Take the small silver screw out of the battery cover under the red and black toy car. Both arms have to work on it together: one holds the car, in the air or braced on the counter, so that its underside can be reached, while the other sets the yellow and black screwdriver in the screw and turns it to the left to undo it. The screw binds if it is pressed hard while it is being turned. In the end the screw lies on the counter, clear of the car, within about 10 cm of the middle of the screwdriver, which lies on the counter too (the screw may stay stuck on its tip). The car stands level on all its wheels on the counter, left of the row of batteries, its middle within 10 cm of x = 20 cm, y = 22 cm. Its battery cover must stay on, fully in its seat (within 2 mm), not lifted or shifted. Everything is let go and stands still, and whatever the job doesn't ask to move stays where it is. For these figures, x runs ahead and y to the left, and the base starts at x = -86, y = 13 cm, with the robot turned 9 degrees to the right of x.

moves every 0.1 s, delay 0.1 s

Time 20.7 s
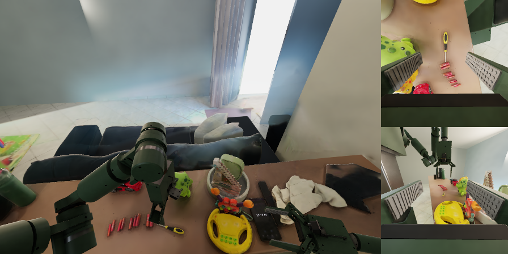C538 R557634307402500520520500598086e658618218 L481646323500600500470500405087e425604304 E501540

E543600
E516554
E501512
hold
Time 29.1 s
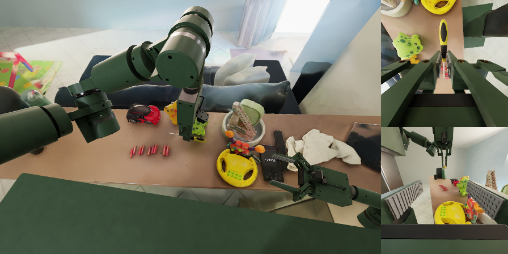C557 R559632295405500532532503595086e648619194 L495623318494600501474500403011e437574319 E508557

R451498517495497502500e465531524
R445494520495497502500e459531529
R443489522495497502500e457527533
R442485524496498502500e456523535
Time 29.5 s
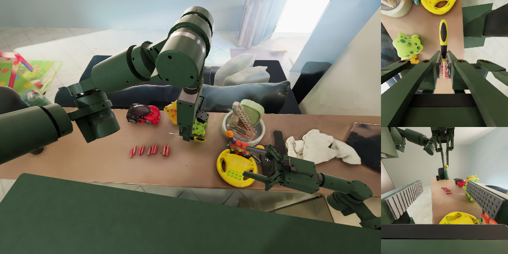C557 R537632303404501528528511595086e633631205 L495623318494600501474500403011e437574319 E508557

R447482522497498502500e458517533
R454480519498499502500e463511529
R465482514498499501500e472507522
R480489508e484503514
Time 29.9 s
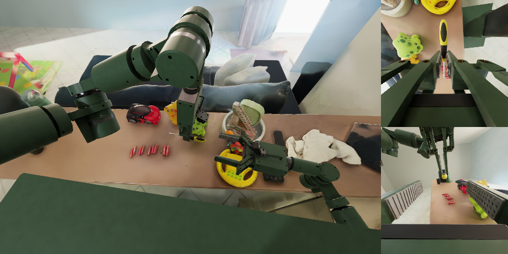C557 R515625312403500526525517595086e616638217 L495623318494600501474500403011e437574319 E508557

R493496504e494501504
hold
hold
hold
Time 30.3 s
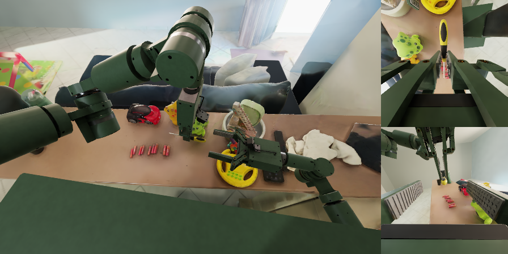C557 R512623313403500525525517595086e613639220 L495623318494600501474500403011e437574319 E508557

hold
R498500500500500500481
R496500500500500500481
R495500500500500500467
R495501501500500500485
R496501501500500500474
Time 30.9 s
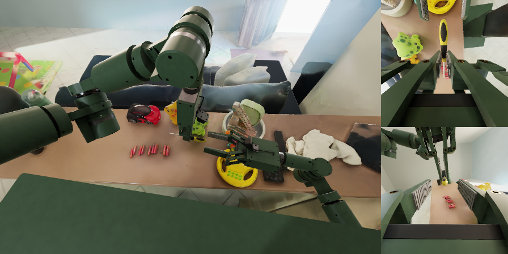C557 R510623313403500525525517595052e612639221 L495623318494600501474500403011e437574319 E508557

R496500500500500500485
R494500501500500500487
R493500502
R493500502
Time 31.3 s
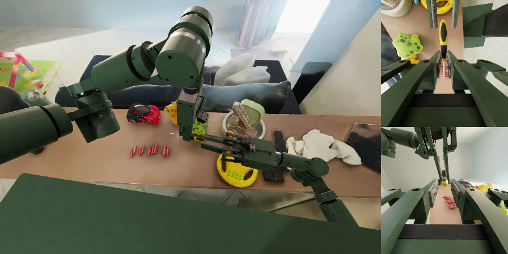C557 R508623314403500525525517595027e611639221 L495623318494600501474500403011e437574319 E508557

R494500501
R495500501
R495500501
R495500501
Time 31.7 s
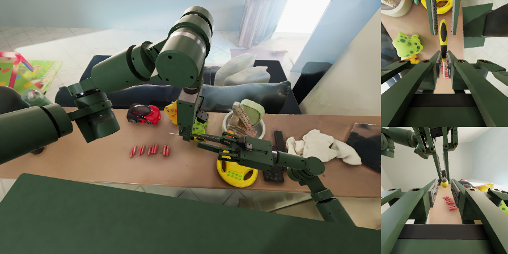C557 R505623314403500525525517595027e609639222 L495623318494600501474500403011e437574319 E508557

R496500501
R496500501
R497500501
R497500501
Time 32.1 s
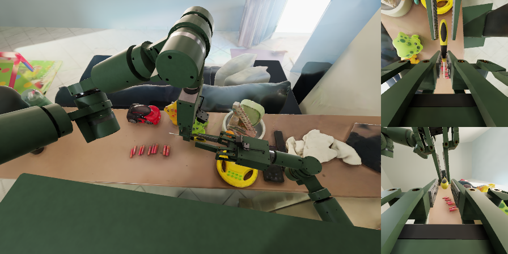C557 R504623315403500525525517595027e608639223 L495623318494600501474500403011e437574319 E508557

R497500501
R498499500
R498500500
R498500501
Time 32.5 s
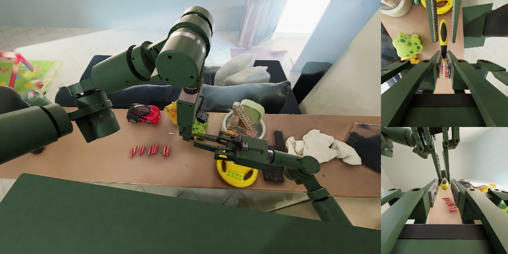C557 R503623315403500525525517595027e608639223 L495623318494600501474500403011e437574319 E508557

R498500501
R497500501
R497500500
R498500500
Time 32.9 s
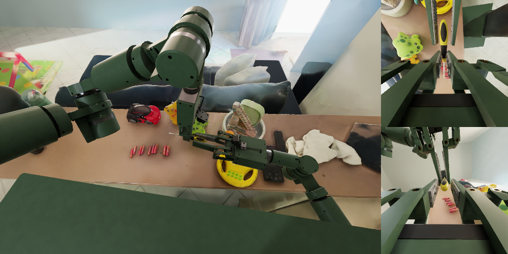C557 R502623315403500525525517595027e607639224 L495623318494600501474500403011e437574319 E508557

R498500501
R498500501
R498500500
hold
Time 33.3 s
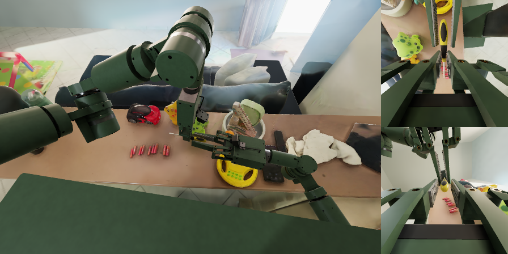C557 R501623316403500525525517595027e607639224 L495623318494600501474500403011e437574319 E508557

hold
hold
hold
R500500500500500500472
R500500500500500500472
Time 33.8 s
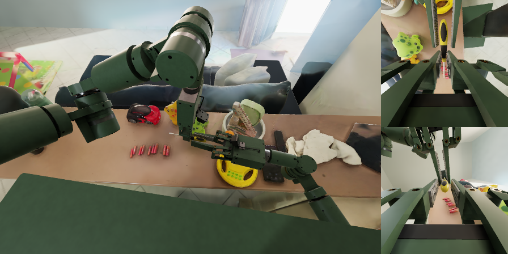C557 R501623316403500525525517595022e606639224 L495623318494600501474500403011e437574319 E508557

R500500500500500500483
R500500500500500500487
R500500500500500500487
R500500500500500500487
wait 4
L500500500500500500525
L500500500500500500525
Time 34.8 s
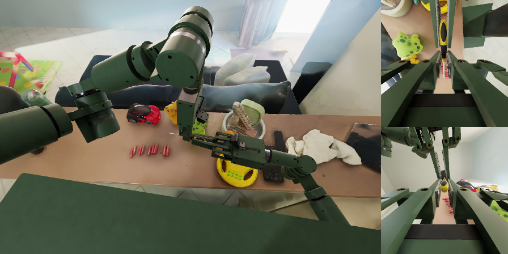C557 R501623316403500525525517595014e606639224 L495623318494600501474500403012e437574319 E508557

L500500500500500500521
L501500500500500500505
hold
hold
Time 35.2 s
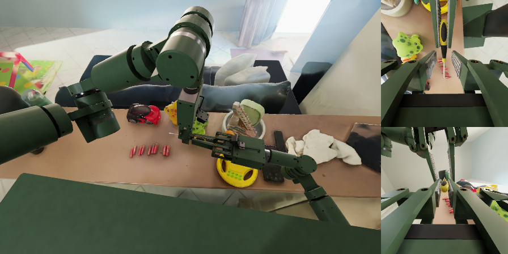C557 R501623316403500525525517595014e606639224 L495623318494600501475500403034e437574320 E508557

hold
L495496501500500500526
L491492503500500500526
L490492503500500500519e504512495
L492494502e508517492
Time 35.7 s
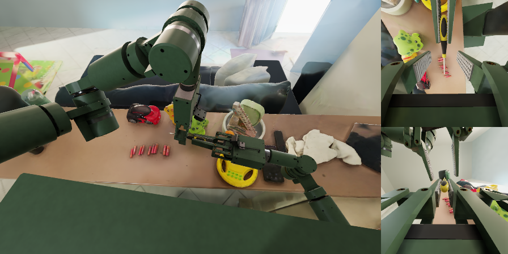C557 R501623316403500525525517595014e606639224 L492621319494600502474500403057e436574320 E508557

L494497500500500500527
L490495502500500500527
L489494503500500500520
L489495503500500500505e501509497
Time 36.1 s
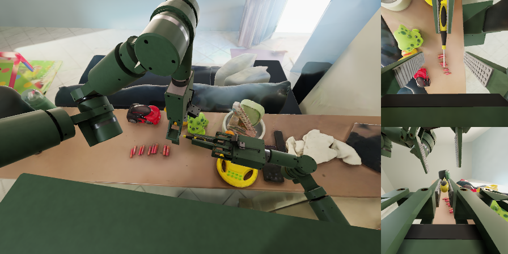C557 R501623316403500525525517595014e606639224 L488618319494600502474500403083e436578319 E508557

L490495503e502510496
L492496501
L492496502
L495498501
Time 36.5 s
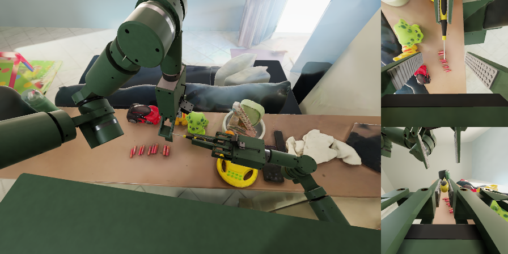C557 R501623316403500525525517595014e606639224 L484616321494600502474500403085e436580318 E508557

L494496501
L491493502
L489493503
L489493503
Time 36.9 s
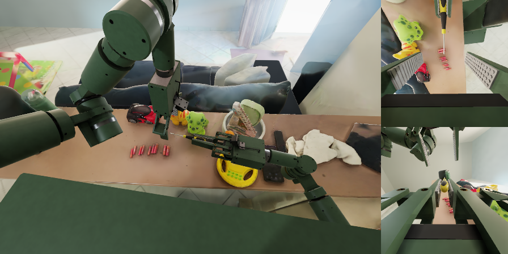C557 R501623316403500525525517595014e606639224 L480614321494600502474500403085e434580319 E508557

L490492503
L490492503
L494496502e492495505
Le494496504
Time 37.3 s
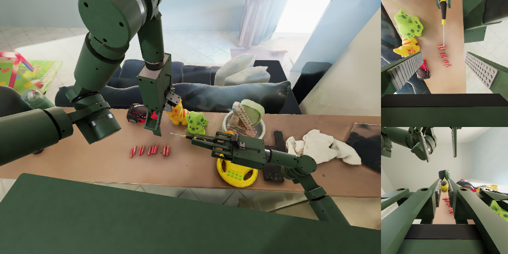C557 R501623316403500525525517595014e606639224 L476611323494600502474500403085e432579320 E508557

hold
hold
hold
L499505505501498499500e494503502
L494519521503495499500e480509506
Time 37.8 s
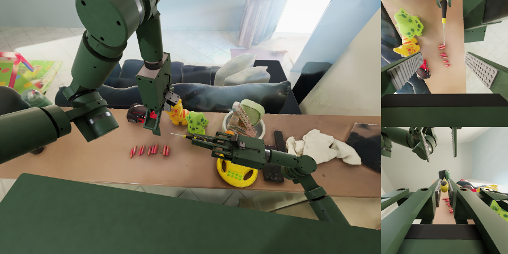C557 R501623316403500525525517595014e606639224 L476611323494600502475501403085e429579321 E508557

L484537542506492499500e461516509
L470551559509491500500e445521510
L455558569512492502500e435521506
L441559571514494505500e430519501
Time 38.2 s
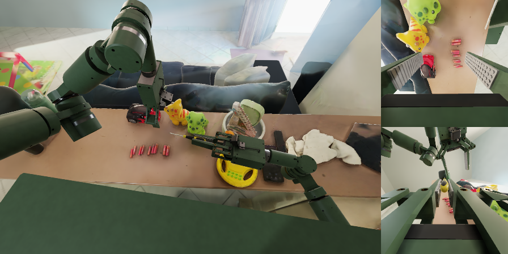C557 R501623316403500525525517595014e606639224 L467628344495599513486512402085e412585324 E508557

L434554565514498507500e433515496
L434545553512501507500e439510492
L445533536509503507500e453505491
L464519520505502505500e473501494
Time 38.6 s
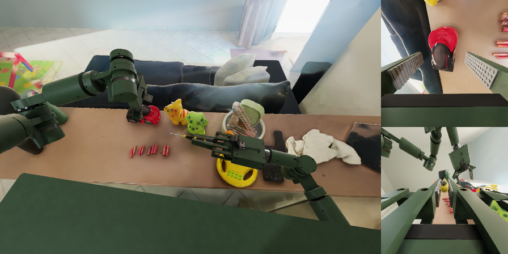C557 R501623316403500525525517595014e606639224 L441650370486593533485531406085e386591323 E508557

L487507506e491500498
L497501501
hold
hold
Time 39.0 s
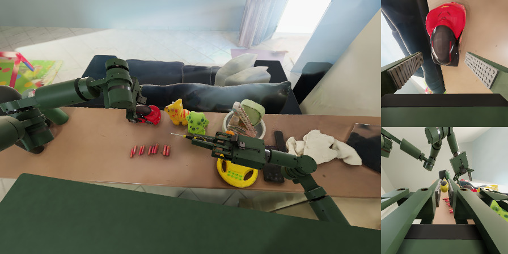C557 R501623316403500525525517595014e606639224 L435653374484592536483533407085e380592321 E508557

hold
L500506501
L499511501500498500500
L498511501e509520492
L500509501499498500500e511524490
L501511499
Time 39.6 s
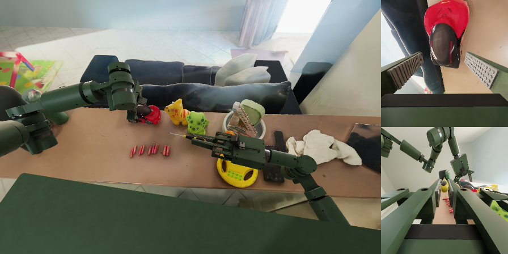C557 R501623316403500525525517595014e606639224 L434656374483592536485533407085e381596319 E508557

L500509501500499500500
L499506501e509517491
L499505501e511521489
L500507500
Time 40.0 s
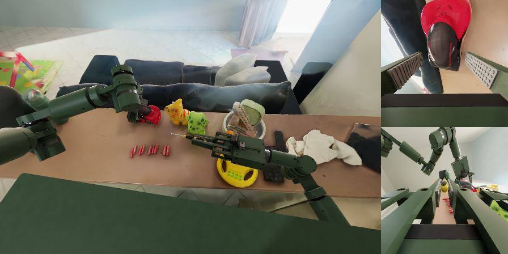C557 R501623316403500525525517595014e606639224 L434659375482592535486533407085e384602317 E508557

L499506501
L499505501e508513493
L499504501e510515491
L500505500
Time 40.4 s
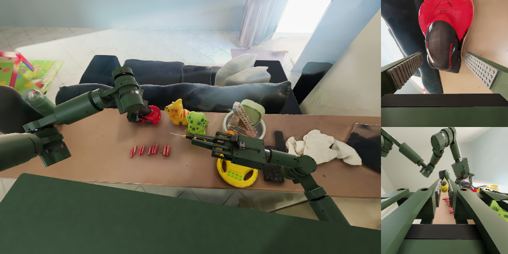C557 R501623316403500525525517595014e606639224 L434662376482592535486533407085e386607314 E508557

L499504501
L499503501
L499503501e508509494
L500503501e509511493
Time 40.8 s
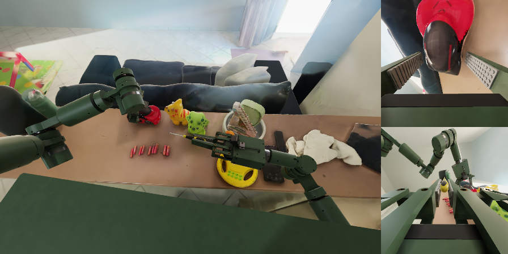C557 R501623316403500525525517595014e606639224 L434663376483592535486533407085e387609313 E508557

L501504499
L499502500
L499502501
L500502501
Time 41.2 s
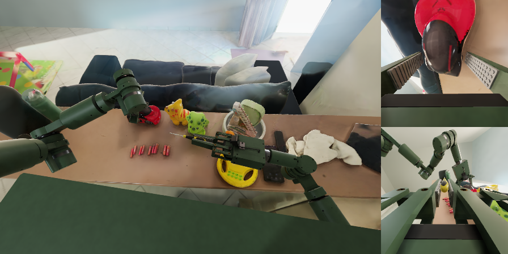C557 R501623316403500525525517595014e606639224 L434664376483592535486533407085e389611311 E508557

L500502501e506506495
L499503501e506507495
L500503500
L500502500
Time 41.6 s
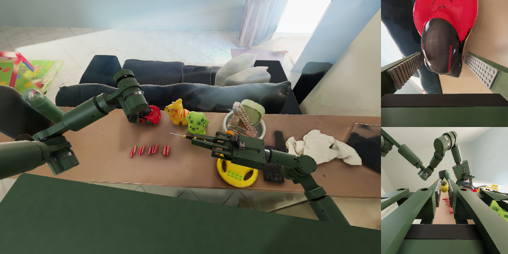C557 R501623316403500525525517595014e606639224 L433665377482592535486533407085e390613310 E508557

L499502501
L499502501
hold
Le504503498
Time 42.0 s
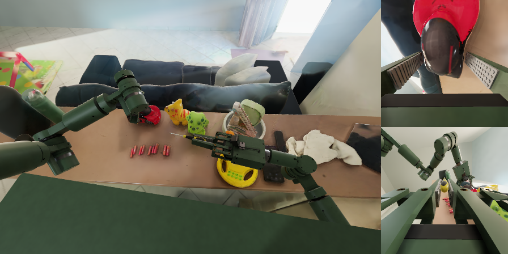C557 R501623316403500525525517595014e606639224 L433666377483592535486533407085e390613309 E508557

Le504503498
hold
hold
hold
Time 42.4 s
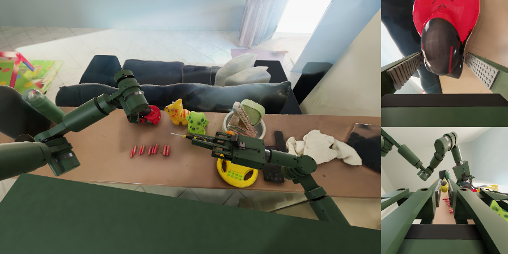C557 R501623316403500525525517595014e606639224 L433666377483592535486533407085e391614309 E508557

hold
L500500500500500500486
L500500500500500500486
L500500500500500500488
L500500500500499500488
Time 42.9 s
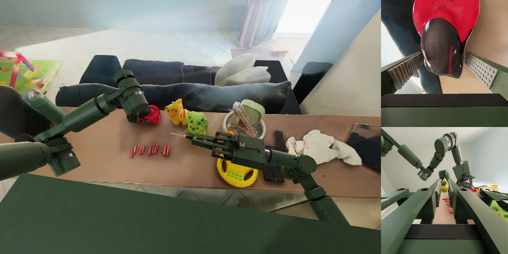C557 R501623316403500525525517595014e606639224 L433666377483592535486533407085e391614309 E508557

L500500500500499500488
hold
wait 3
L498495499499500497490
L495490498499500494490
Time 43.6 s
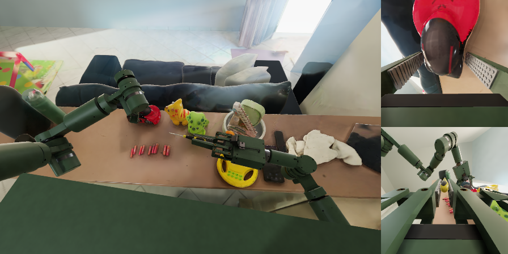C557 R501623316403500525525517595014e606639224 L433665377483592534487533406085e391614309 E508557

L494488498499500494490
L494488498499500494490
L494487499499500494490
L495490499499500495490
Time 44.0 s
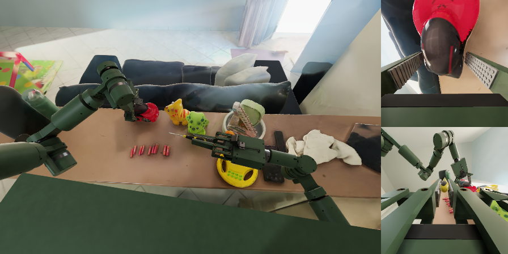C557 R501623316403500525525517595014e606639224 L431661376492594533490532406085e386614308 E508557

L499491496499500493490
L502491491499501491490
L502491490499501491490
L502491491498500491490
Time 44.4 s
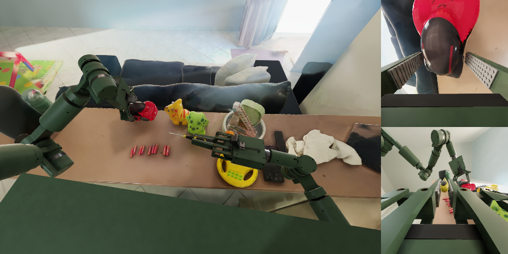C557 R501623316403500525525517595014e606639224 L431656373504595531492531405085e381615306 E508557

L503492491498500491490
L503492490499500491490
L503492490499500491490
L503492490498500491490
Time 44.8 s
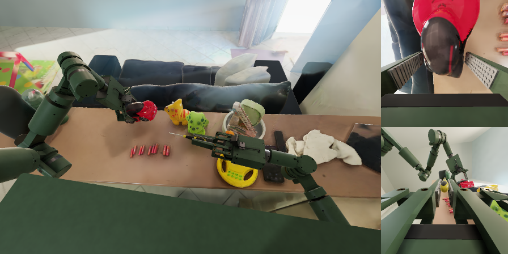C557 R501623316403500525525517595014e606639224 L432653369517594528496529404085e378617302 E508557

L503492490498500492490
L503492490499500491490
L503492490499501491490
L503492490498501492490
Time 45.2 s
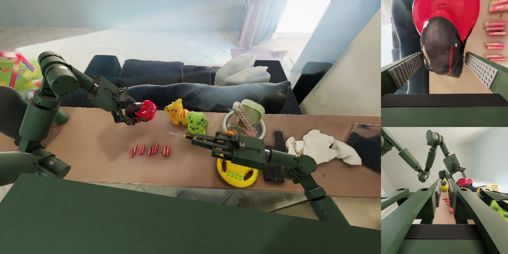C557 R501623316403500525525517595014e606639224 L434649364530592526500527404085e375620298 E508557

L503491490498500491490
L503491490498500491490
L503492491498500491490
L504492491499500491490
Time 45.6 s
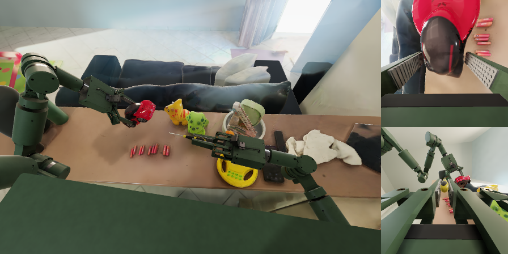C557 R501623316403500525525517595014e606639224 L436645359543588522502524403085e374622294 E508557

L504491491499500491490
L504491491498500491490
L505491491498500491490
L505491491498500491490
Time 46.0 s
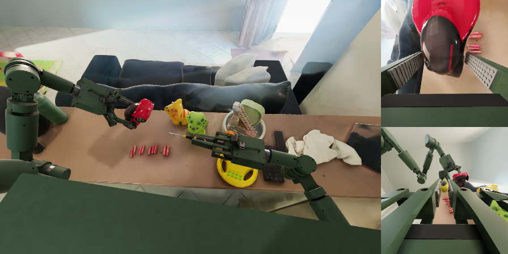C557 R501623316403500525525517595014e606639224 L438642355555581520505521402085e374625289 E508557

R496500501 L505492491499500491490
R493500502 L505491491499500491490
R492499502 L505491491498501491490e498504491
R492499502 L505491492498501491490e498504491
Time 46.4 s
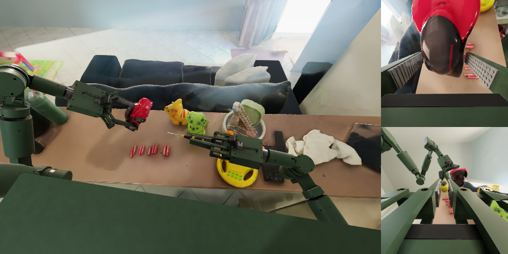C557 R499623316403500525525517595014e605639225 L440637351566573518507517402085e375627285 E508557

R492500502 L504491492498500492490
R491500502 L505491491498500491490
R491499502 L505491491498500491490
R491499503 L505491492498500491490
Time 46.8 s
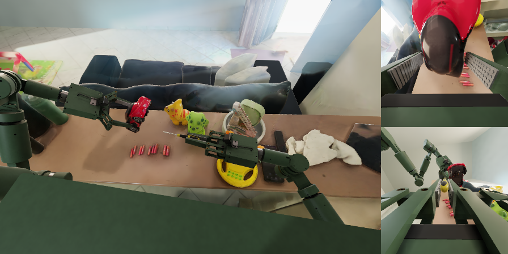C557 R495623317403500525525517595014e603639226 L443633347576564515508513401085e375629281 E508557

R492500503 L505491492499500491490
R492500502 L505491491499500491490
R491500502 L505491491498500491490
R492499502 L504492492498500492490
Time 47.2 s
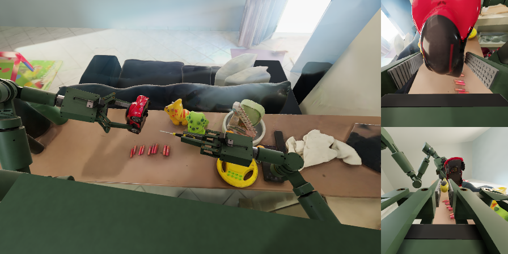C557 R491623318403500525525518595014e601639228 L445629343584553513509510401085e377632276 E508557

R495499501 L503495495499500495490
R496500501 L503496496499500495490
R494500502 L503494495499500494490
R494499502 L503494494499500494490
